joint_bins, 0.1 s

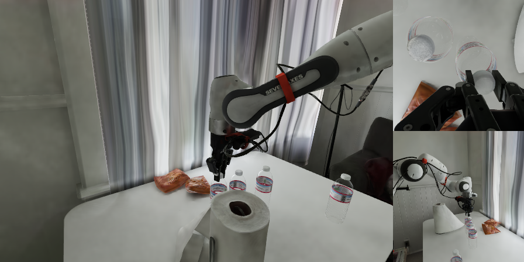R joints -1 25 22 -97 -12 121 12, 628 203 189, -1 -1 -100, -25 97 -1, 28. Camera 185 624 547, 78 -55 -30, -58 -82 2

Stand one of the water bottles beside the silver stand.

128 128 128 128 128 128 128 0
